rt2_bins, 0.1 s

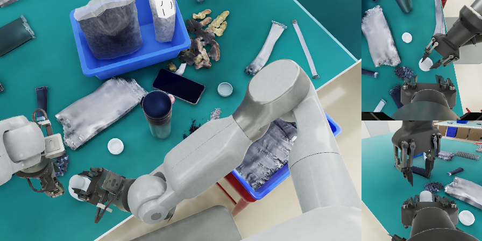R 418 190 114, 50 59 -64, 77 -64 1, 39. L 421 222 164, 0 1 -100, -100 0 0, 59. Camera 118 4 1064, 36 -14 -92, -37 -93 0

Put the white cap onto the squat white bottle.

0 129 129 125 128 128 128 255 128 128 128 128 128 128 90
